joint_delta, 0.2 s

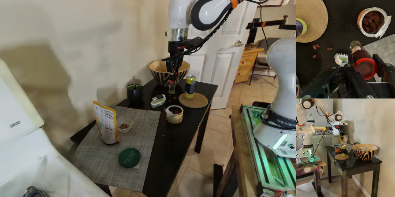R joints 59 -27 -67 -141 -33 127 27, 452 -73 225, 2 -2 -100, 21 98 -1, 38. Camera 286 591 508, 37 -77 -52, -91 -41 -4

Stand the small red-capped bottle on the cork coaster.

R417432526454454468466462
